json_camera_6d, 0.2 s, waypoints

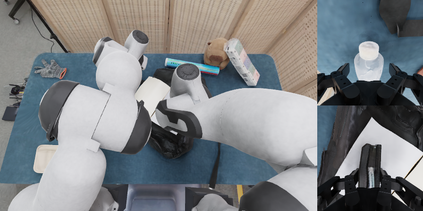R 86 16 821, 0 36 93, -100 1 -1, 41. L -208 -183 954, -42 26 87, -18 92 -36, 85. Camera 853, 0 -36 -93
{"right": {"position": [0.086, 0.016, 0.821], "rotation": [0.013, 0.932, -0.362, -1.000, 0.011, -0.008], "gripper": 0.041}, "left": {"position": [-0.208, -0.183, 0.954], "rotation": [0.890, 0.304, 0.341, -0.176, 0.917, -0.358], "gripper": 0.085}}

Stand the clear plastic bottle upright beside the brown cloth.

{"right": {"position": [0.086, 0.017, 0.820], "rotation": [0.030, 0.932, -0.361, -1.000, 0.027, -0.012], "gripper": 0.075}, "left": {"position": [-0.208, -0.183, 0.954], "rotation": [0.892, 0.308, 0.332, -0.183, 0.915, -0.359], "gripper": 0.045}}
